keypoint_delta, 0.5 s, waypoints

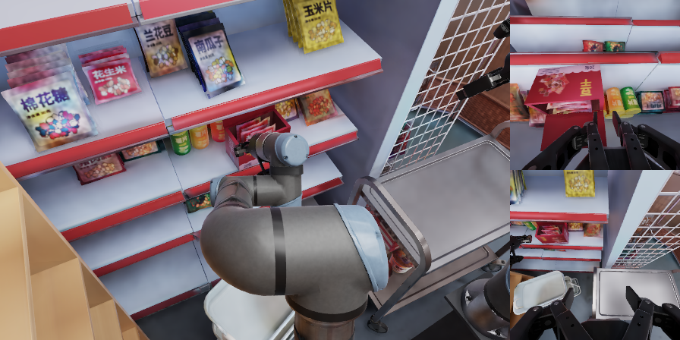R 502 549 655, -23 87 44, 89 0 45, 88. L -21 839 745, -37 67 65, -89 -5 -46, 30. Camera 1024, 1 79 61, 100 -1 0

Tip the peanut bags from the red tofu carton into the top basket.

L492507513506503501496499500
